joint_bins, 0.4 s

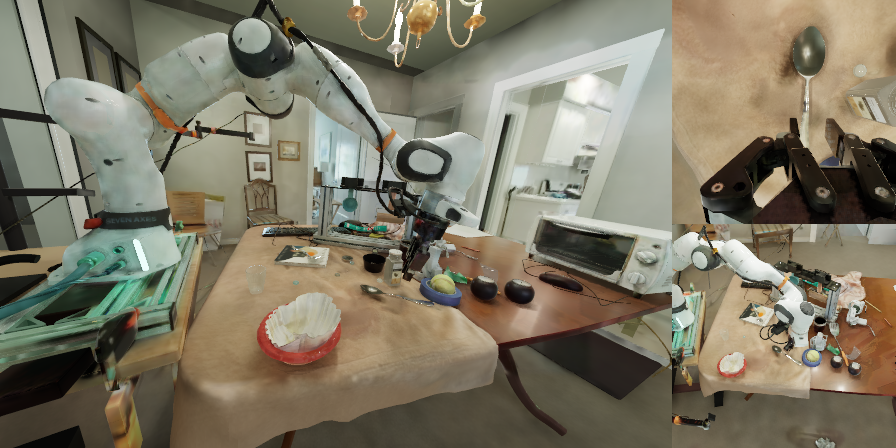R joints -12 54 -22 -76 23 112 3, 604 -301 78, -18 16 -97, 67 75 0, 33. Camera 188 -659 323, 46 86 -24, 89 -46 6

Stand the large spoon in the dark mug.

124 130 135 112 142 147 121 99
